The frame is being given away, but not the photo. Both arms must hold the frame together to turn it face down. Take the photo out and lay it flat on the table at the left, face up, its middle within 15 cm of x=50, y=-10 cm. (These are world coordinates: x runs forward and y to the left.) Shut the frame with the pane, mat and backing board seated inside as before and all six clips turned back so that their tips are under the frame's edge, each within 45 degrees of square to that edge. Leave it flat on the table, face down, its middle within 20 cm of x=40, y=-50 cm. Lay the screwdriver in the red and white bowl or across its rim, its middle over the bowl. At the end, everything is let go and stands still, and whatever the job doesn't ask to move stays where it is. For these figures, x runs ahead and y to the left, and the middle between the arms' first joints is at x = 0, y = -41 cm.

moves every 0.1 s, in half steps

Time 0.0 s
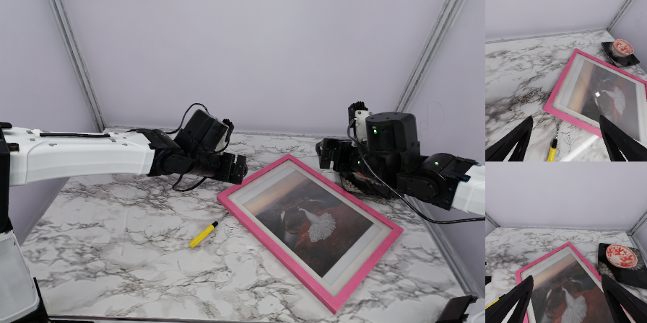C541 R559599380483542589599509514093 L497621382543566562589481458093

R473512491489504505495 L489494505497496488495
R448524481478510511495 L476488510493492477495
R438526479475512512500 L473484513493490472500
R430522476473518518494 L468462520494486461494
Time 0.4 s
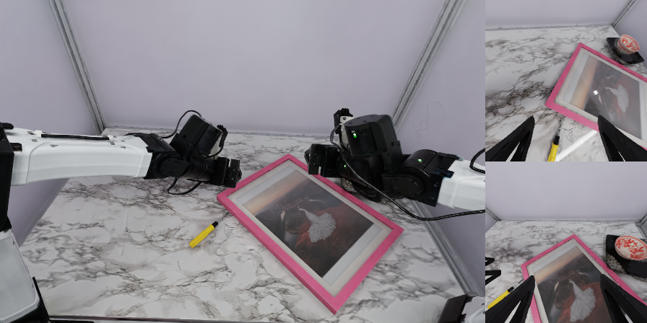C541 R551604377482550584598513513088 L493626382543568559589476462088

R438518474471524519494 L476438523499486452494
R449514478476526519500 L484434517501488453500
R446520475473526518494 L483434520500488451494
R447526473470528517494 L483438520498488450494
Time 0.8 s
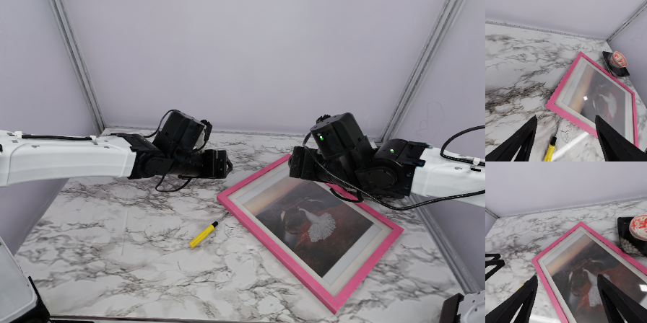C541 R541608374484561578598521504080 L488623384550563560587461470080

R452520475474526515500 L484444517498490454500
R444522472472526516494 L480440519498488454495
R445526469470526517494 L479436517499488452495
R449520474474524515500 L483440515500490455500
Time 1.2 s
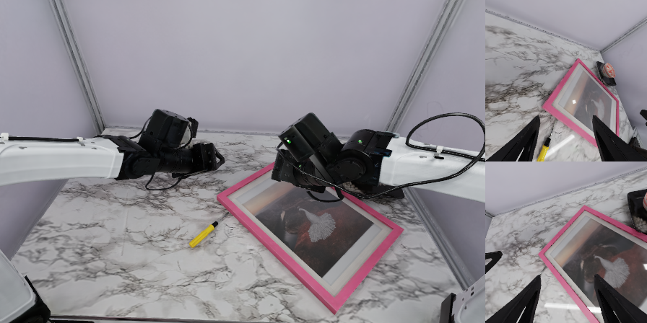C541 R531613371487570570596527491073 L484621386555557561581445478074

R440526469470522517494 L477438518499490453494
R438530464466522517494 L478436520500490451494
R441524466469520515500 L481440516500490455500
R435530463468520516494 L478438515501490453494
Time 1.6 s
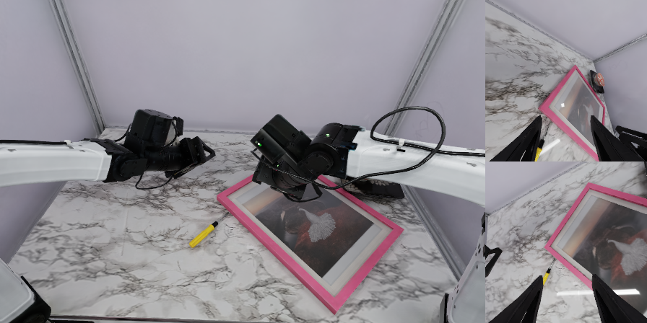C541 R521617367487579560592532479066 L480619388560550562572432486067

R435534458465520515494 L478434515500490451494
R441526462469518513500 L480438514502490454500
R436530460467520514494 L477436516501490453495
R437532457465520515494 L477432516501490453495
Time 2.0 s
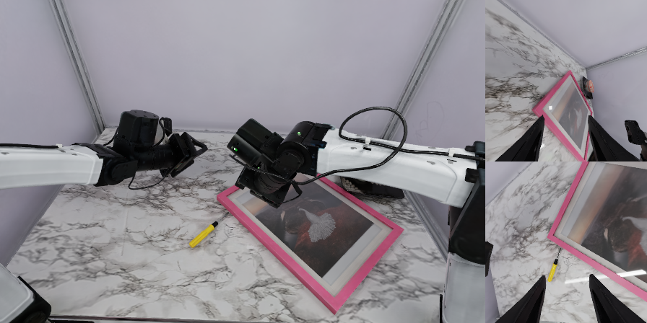C541 R511622364485586549588534467058 L476616390564542564560420494060

R441526462467518514500 L478436513501490457500
R437530457465518515494 L474434515502490454494
R433532455462520514495 L474432515501490453494
R440528458468518511500 L477438511503492456500
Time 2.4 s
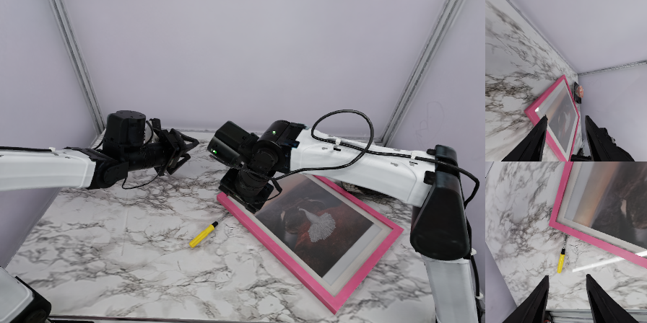C541 R500627360481591537582535455051 L471614392566534567545411501053

R436532456466518512494 L473436513502490454494
R438538450463518511494 L473434513502490454494
R444528458467516510500 L474436511504490458500
R448540463470514508500 L470432512503490456494
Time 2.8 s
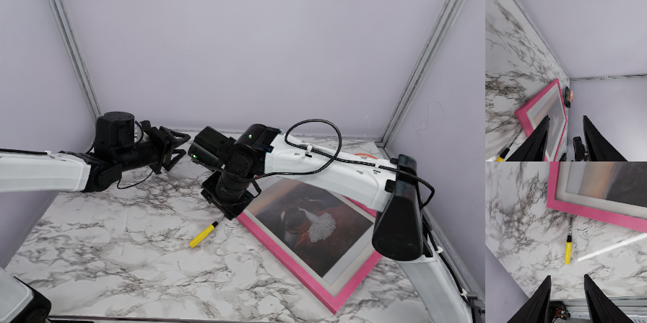C541 R489632357477594525576534444045 L467611394566527570529405508047

R460546468476512505500 L472434511503490456495
R468546471479510503500 L471436510504490458500
R475542481486508503500 L475438508506492462495
R477534489490506503500 L478442506507494468494
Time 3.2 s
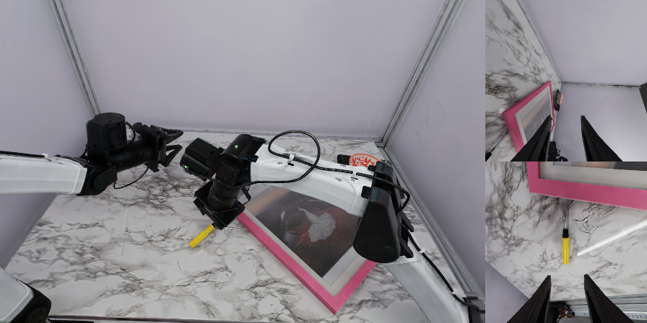C541 R486640354477596517573528438045 L464609396565519573514402514040

R480526496495504504500 L482444504508496471500
R482520500 L484446503508496476500
R483518502 L487452502508498480500
R487522502 L487454502509498482500
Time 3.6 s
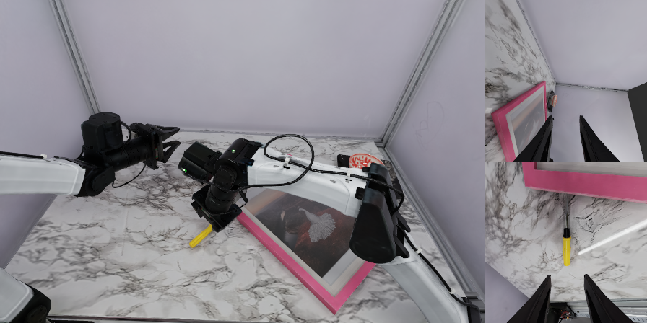C541 R484642355475595517572530437045 L462607397565515575505401515038

R491526500 L487456500510498484500
R492530502 L485458501510496484500
R494532501 L487460500508498485500
R496526500 L489460501510498488500
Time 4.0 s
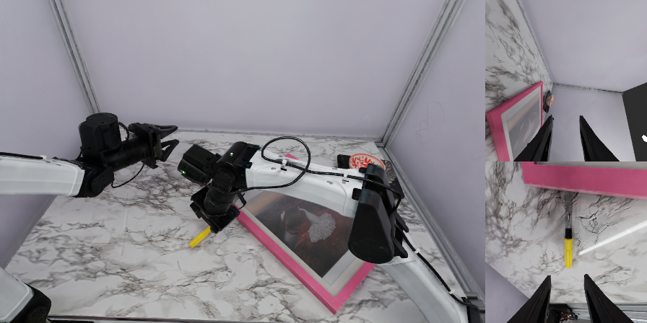C541 R483645355475595517572530437045 L461606397564512575500401516038

R497520499 L491462500511498490500
R499516498 L493464499510500493500
R499512498 L493466499510500493500
R501512497 L493466499511500495500
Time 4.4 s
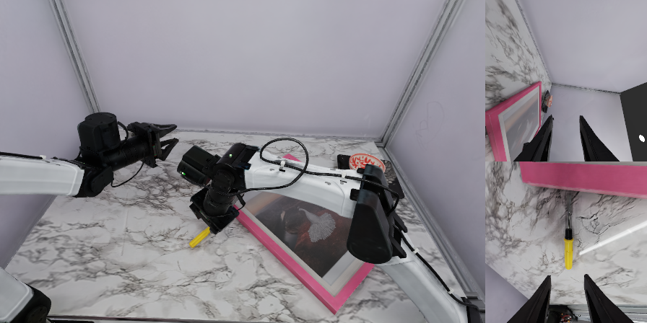C541 R483645355475595517572530437045 L461605397564511576498401516038

R501512497 L495468498511500495500
R501510497 L496474497509500496500
R501506497 L498486496
hold
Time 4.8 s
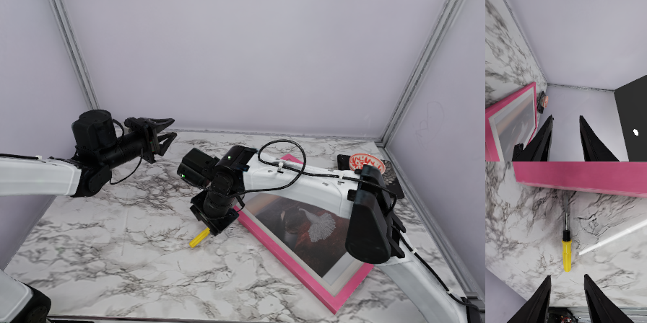C541 R483647355476596516571529436045 L460600397564505576496401511038

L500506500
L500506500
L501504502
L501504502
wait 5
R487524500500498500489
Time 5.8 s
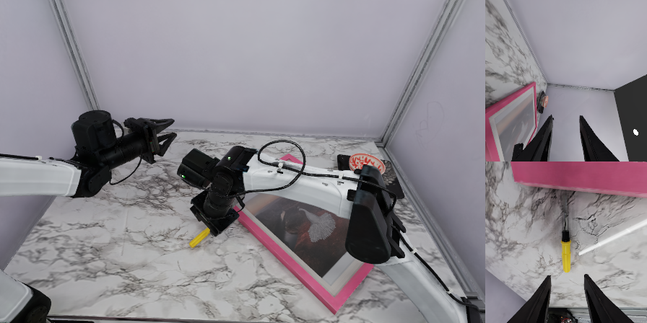C541 R483647355476596516571529436043 L460601397565505576496401511038

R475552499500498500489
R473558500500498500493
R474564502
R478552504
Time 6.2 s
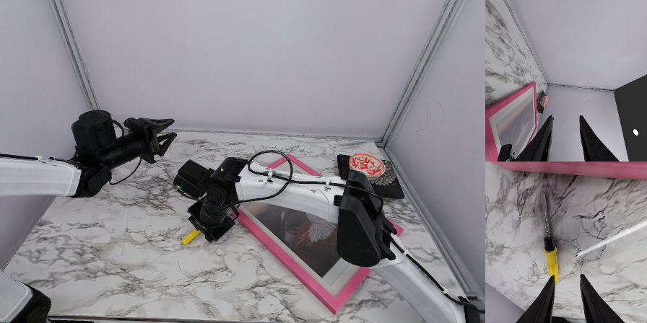C541 R481656355477596515573527437035 L460601397565505576496401511038

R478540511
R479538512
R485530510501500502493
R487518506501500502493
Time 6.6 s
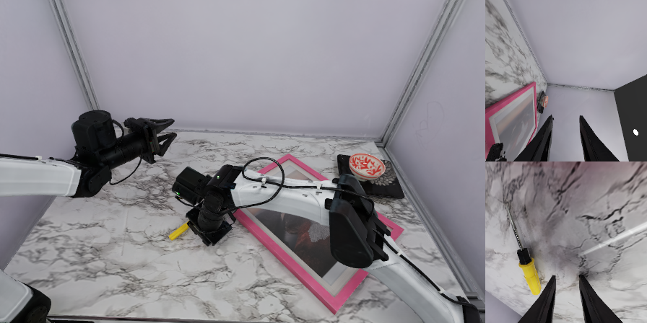C541 R479660355477596515573528437030 L460601397565505576496401511038

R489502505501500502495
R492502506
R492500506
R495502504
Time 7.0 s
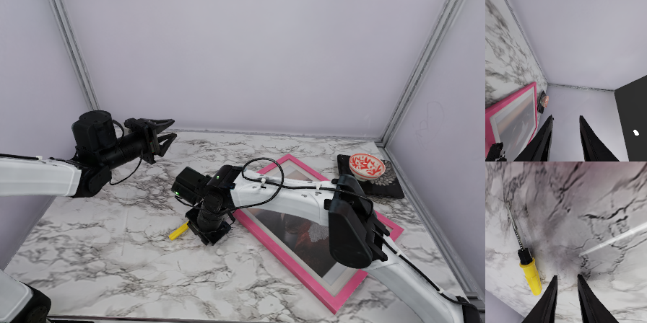C541 R479661356476596516572528437028 L460601397564506576496401511038

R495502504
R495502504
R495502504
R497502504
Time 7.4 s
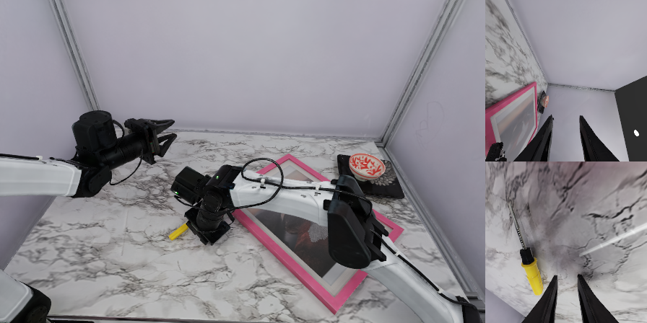C541 R478660356476596516572529437028 L460601397564506576496401511038

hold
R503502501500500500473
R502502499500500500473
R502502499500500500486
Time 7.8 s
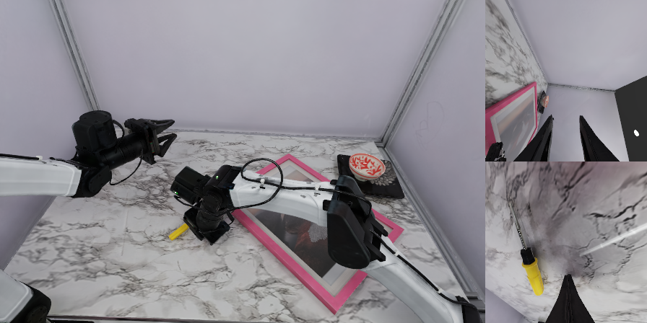C541 R478661356476596516572529437000 L460601397564506576496401511038

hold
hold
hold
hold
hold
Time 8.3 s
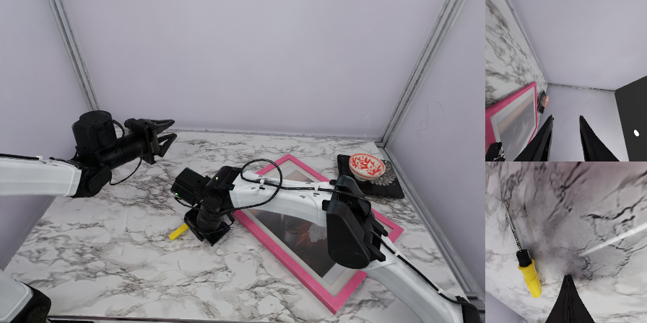C541 R478661356476596516572528437000 L460601397564506576496401511038

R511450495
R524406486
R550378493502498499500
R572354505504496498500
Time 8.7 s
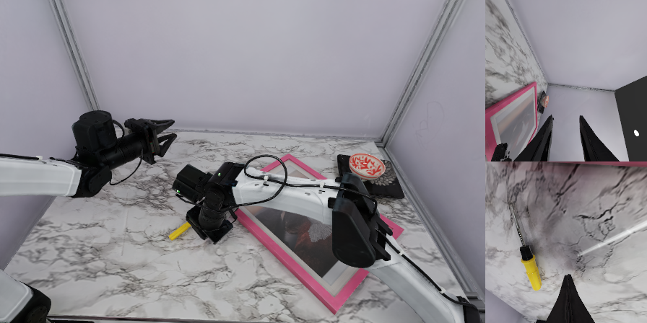C541 R481656355477596515573527437000 L460601397564506576496401511038

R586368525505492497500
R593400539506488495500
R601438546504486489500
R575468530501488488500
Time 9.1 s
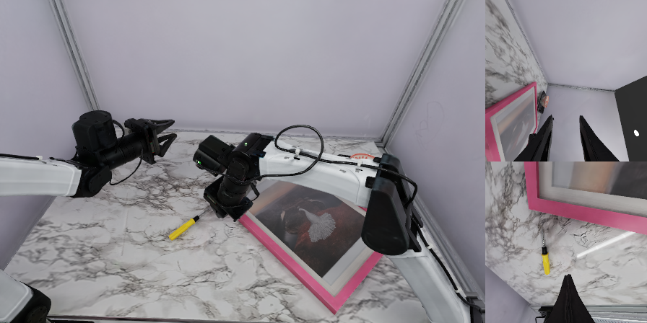C541 R493642361478596517574528439000 L460601397564506576496401511038

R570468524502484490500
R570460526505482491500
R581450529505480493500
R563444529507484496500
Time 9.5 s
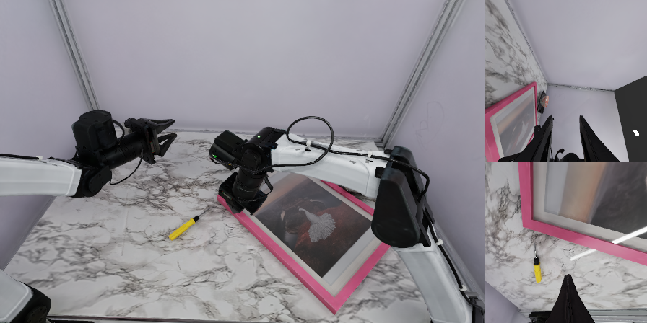C541 R502642365482597516579524443000 L460601397564506576496401511038

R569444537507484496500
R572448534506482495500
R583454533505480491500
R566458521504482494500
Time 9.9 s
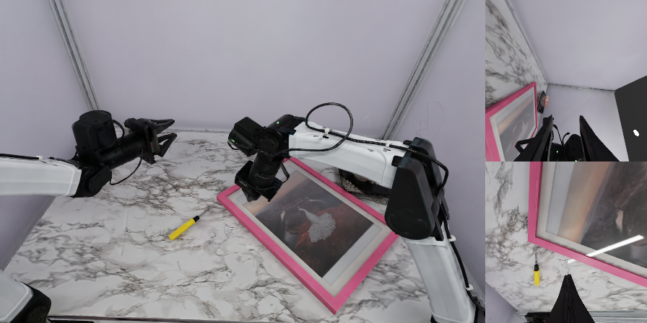C541 R512638372483597517582524448000 L460601397564506576496401511038

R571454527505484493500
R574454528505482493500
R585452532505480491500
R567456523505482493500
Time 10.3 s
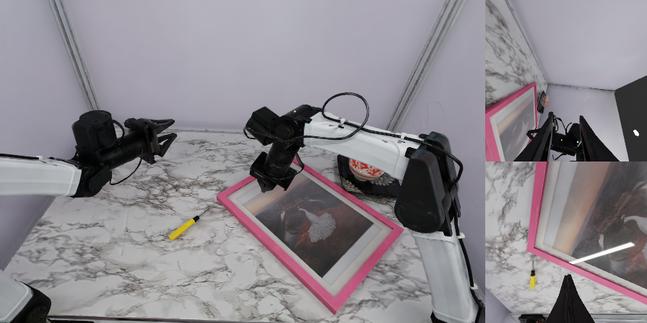C541 R521635378485597518585522452000 L460601397564506576496401511038

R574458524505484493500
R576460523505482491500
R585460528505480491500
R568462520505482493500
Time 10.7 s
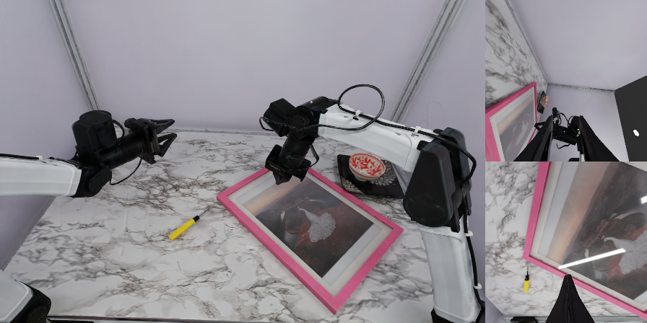C541 R531633384487597519588520457000 L460601397564506576496401511038

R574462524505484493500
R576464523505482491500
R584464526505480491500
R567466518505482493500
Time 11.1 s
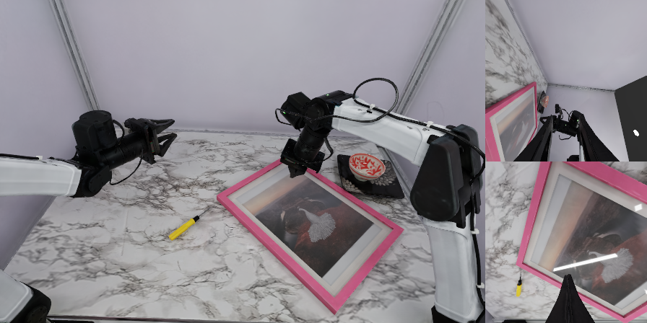C541 R542632389490598519591517462000 L460601397564506576496401511038

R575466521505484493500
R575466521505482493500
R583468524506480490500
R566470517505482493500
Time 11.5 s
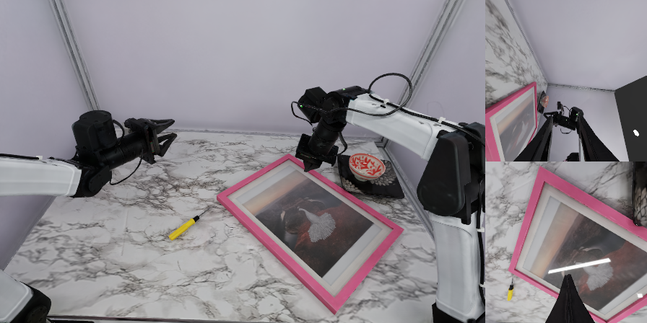C541 R552631395491597521593515466000 L460601397564506576496401511038

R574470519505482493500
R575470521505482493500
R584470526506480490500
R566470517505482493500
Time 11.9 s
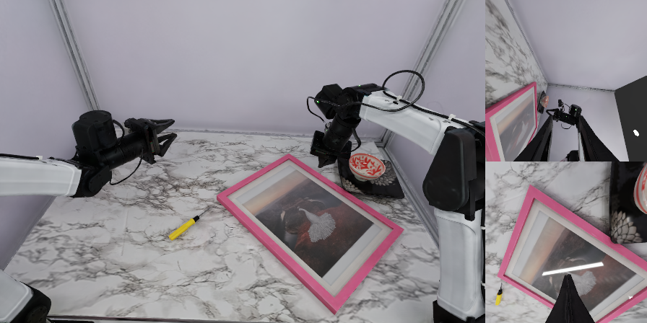C541 R563631400493597521595513471000 L460601397564506576496401511038

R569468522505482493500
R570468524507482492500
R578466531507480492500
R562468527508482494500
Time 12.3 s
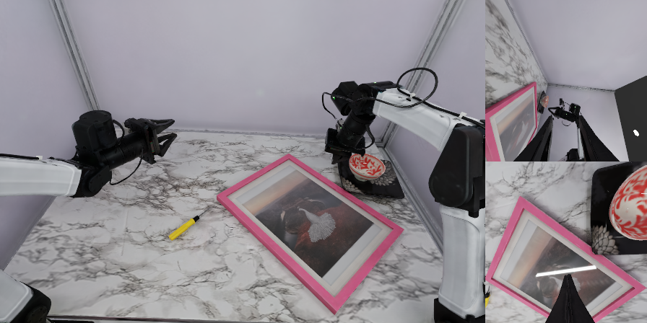C541 R574630403495597523597510477000 L460601397564506576496401511038

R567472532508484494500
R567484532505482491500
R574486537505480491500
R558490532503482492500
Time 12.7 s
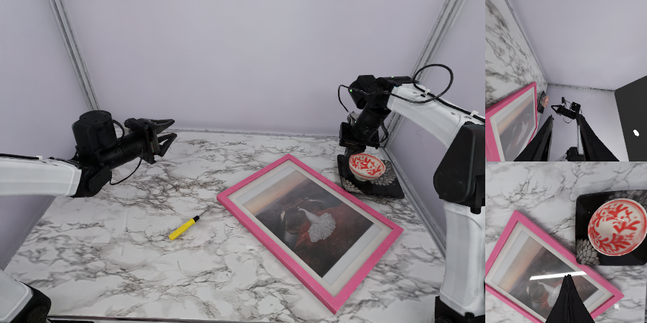C541 R585628409497596526598508482000 L460601397564506576496401511038

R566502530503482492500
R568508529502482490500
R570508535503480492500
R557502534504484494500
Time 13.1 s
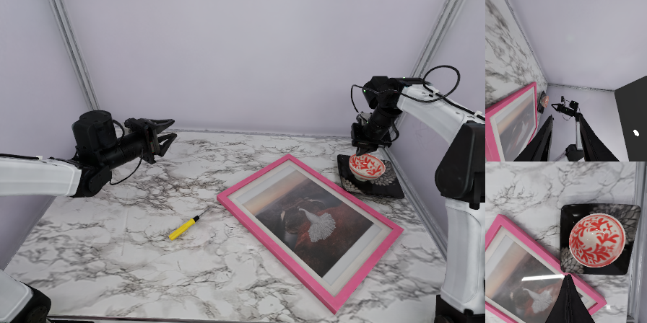C541 R595630413499597526599504487000 L460601397564506576496401511038

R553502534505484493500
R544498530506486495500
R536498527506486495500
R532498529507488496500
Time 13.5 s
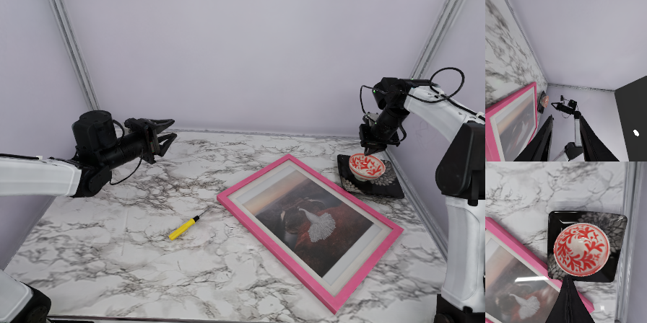C541 R602632415501597525600502491000 L460601397564506576496401511038

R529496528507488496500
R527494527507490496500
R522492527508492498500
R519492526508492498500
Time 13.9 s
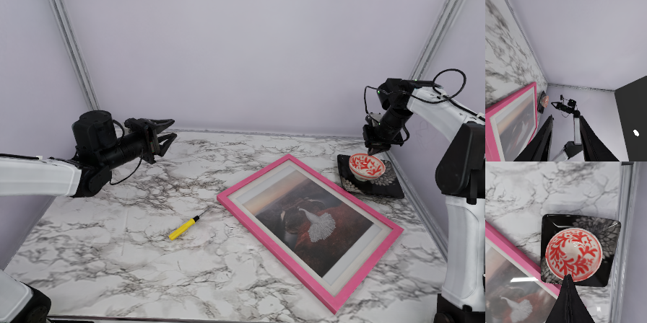C541 R606633417501597526600500494000 L460601397564506576496401511038

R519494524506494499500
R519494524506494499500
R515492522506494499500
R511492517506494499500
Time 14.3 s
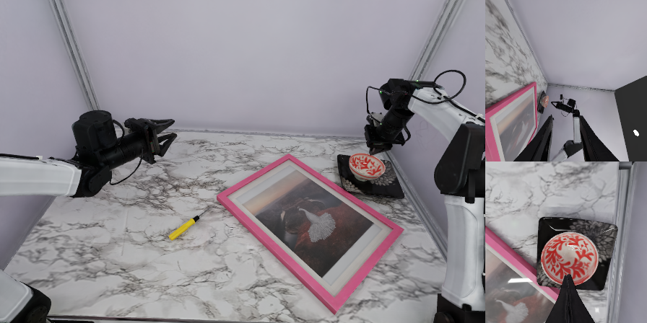C541 R608634418502596526600500495000 L460601397564506576496401511038

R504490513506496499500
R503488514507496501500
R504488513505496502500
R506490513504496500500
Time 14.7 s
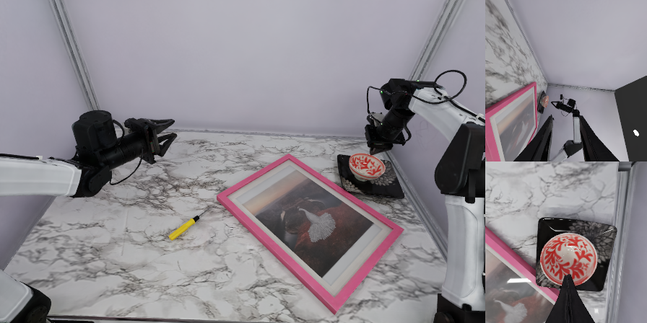C541 R608633419501596527600500496000 L460601397564506576496401511038

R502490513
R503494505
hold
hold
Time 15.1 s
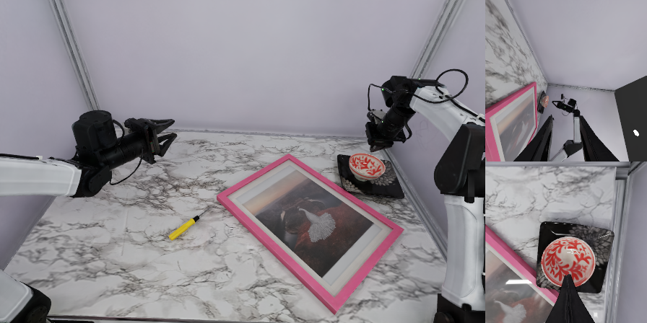C541 R609632420501596529600500498000 L460601397564506576496401511038

hold
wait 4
L500510487503508514500
L501520475505518529500
L500532464507526541500
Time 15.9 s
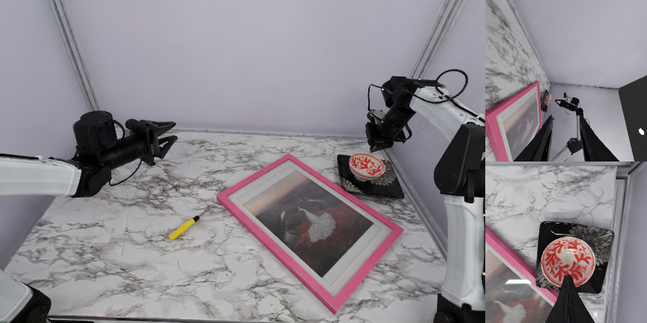C541 R609632420501596529600500498000 L461603396567510574502401511038

L499532456508530547500
L500528451511534550500
L503528447509536551500
L502534445510538553500
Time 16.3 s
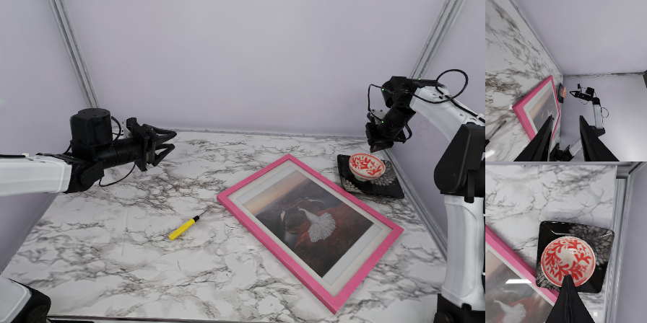C541 R609632420501596529600500498000 L461607391573523565525403505038

L500540445509536554500
L500544442509538554500
L501546439506538553500
L501544439506538553500
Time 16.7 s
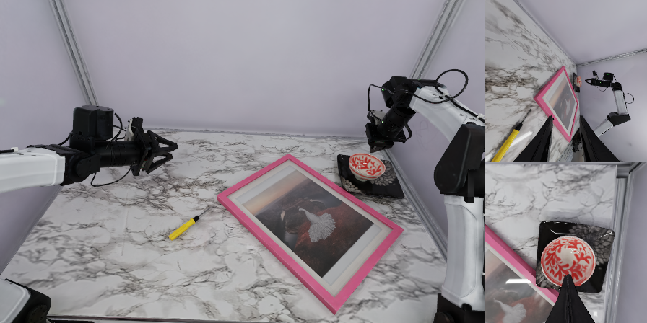C541 R609632420501596529600500498000 L461612385574538555548413496038

L500544437506538553500
L501544435506540553500
L501544433506540553500
L499544434507538555500
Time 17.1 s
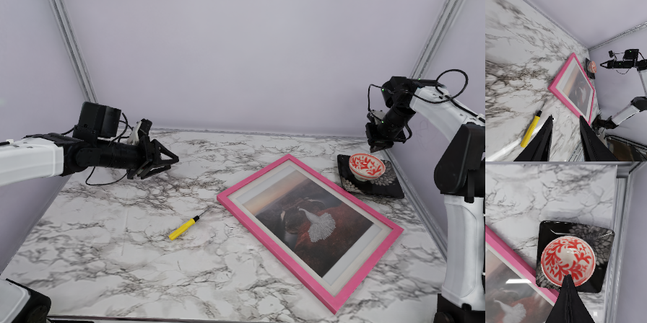C541 R609632420501596529600500498000 L461617379572554544566426483038

L495546436507536555500
L492548439507536555500
L489548441507534555500
L487548442507534555504
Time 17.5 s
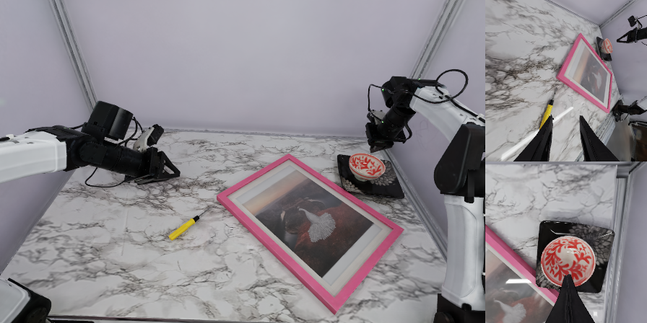C541 R609632420501596529600500498000 L462621372564568536577445468038

L485552443505534555500
L486552444504534558500
L484552445504532558500
L483554446504532558500
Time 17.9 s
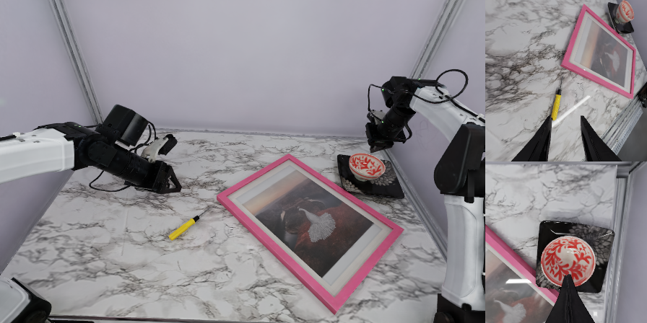C541 R609632420501596529600500498000 L463626366551580530581466453041

L478554446504532558500
L475552450504530558500
L476550452504530558500
L482560462502526550500
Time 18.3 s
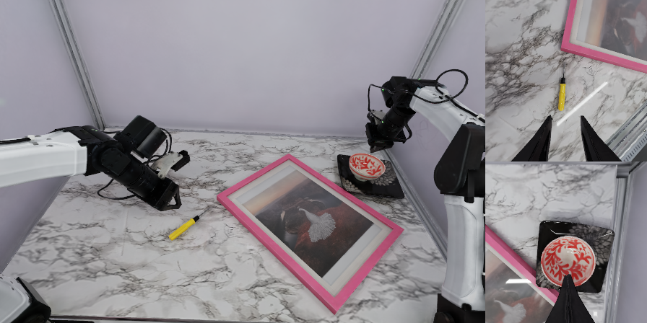C541 R609632420501596529600500498000 L463632359536590527578487439041

L482566473501520544500
L481556485500512531500
L484554490500506522500
L488550493498504514500
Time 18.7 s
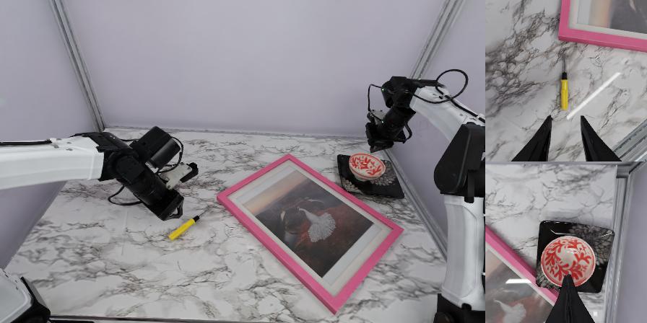C541 R609632420501596529600500498000 L463638359526593526575498434041

L490552494496502511500
L491554491495502509500
L490548489495502509500
L490544489497502508500
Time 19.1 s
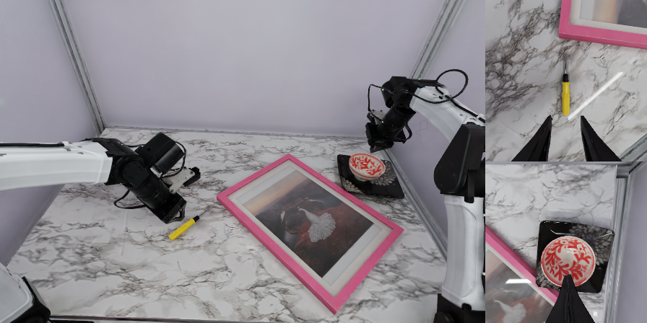C541 R609632420501596529600500498000 L464642360525593526575499434041

L490542489497502508500
L491544487495502509500
L491542487495502507500
L488536486495502507500
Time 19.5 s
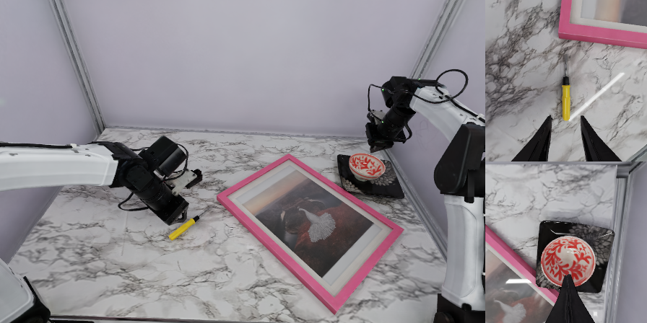C541 R609632420501596529600500498000 L465645361525593527575499434041

L487530482495502507500
L484526481495502507500
L484526481493502508500
L483526479493502508500
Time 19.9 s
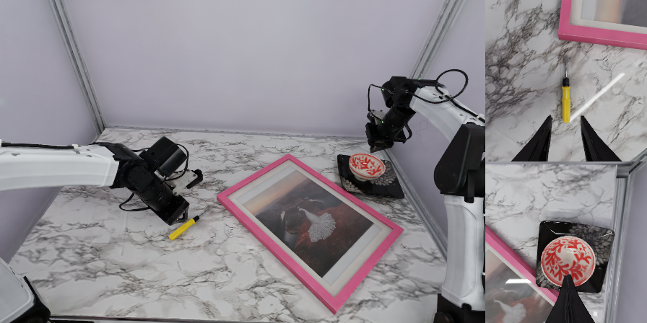C541 R609632420501596529600500498000 L465645361525593527575499433041

L483526479493502508500
L484524481493502508500
L489516487496500506500
L495506494
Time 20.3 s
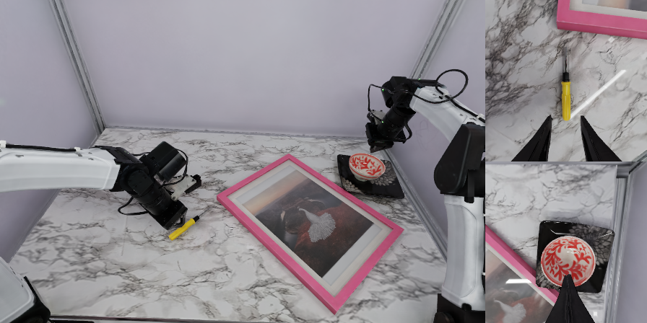C541 R609632420501596529600500498000 L463648359523594525574500433041

L497504495
L498500496
L496500497
L496500497
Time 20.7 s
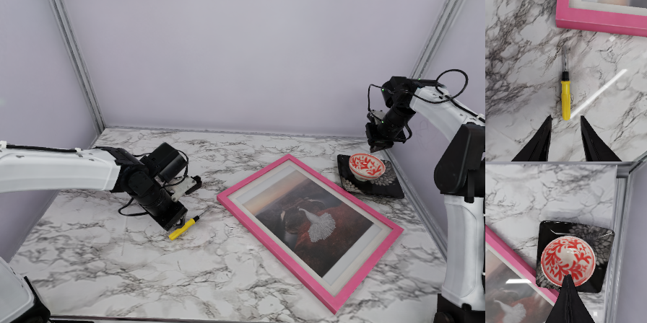C541 R609632420501596529600500498000 L463648359522594525574500433041

hold
hold
hold
hold
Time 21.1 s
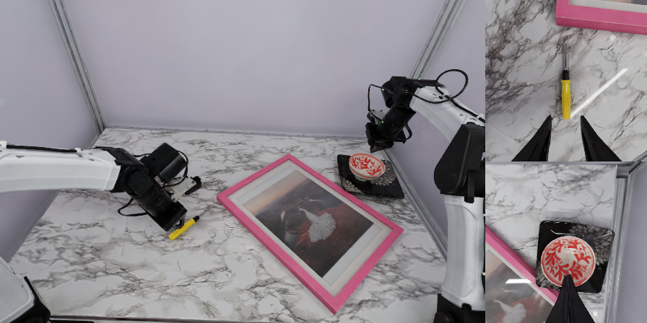C541 R609632420501596529600500498000 L463649359522594525574501433041

hold
L505528506
L512558512
L512556512
L518548518
L524528526507500492500
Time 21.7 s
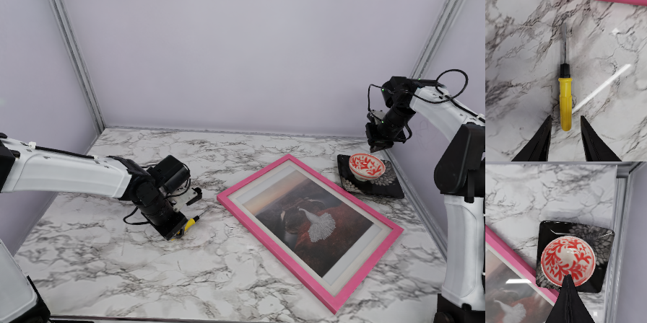C541 R609632420501596529600500498000 L462658358519596521574500433041

L528526531509500491500
L524536526505500493500
L519526520505500493500
L517510516505500493500
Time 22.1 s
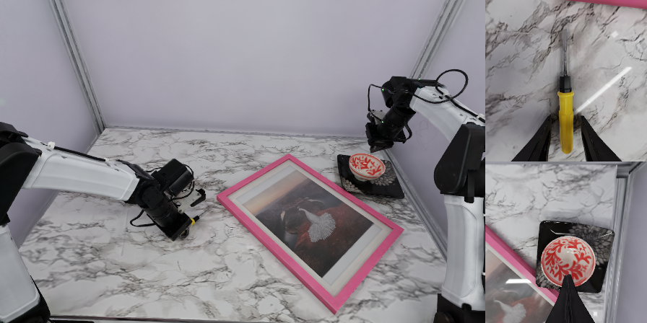C541 R609632420501596529600500498000 L465662361520595523574500433041

L512506512505500496500
L508506507
L507506505501500497460
L507506505501500497460
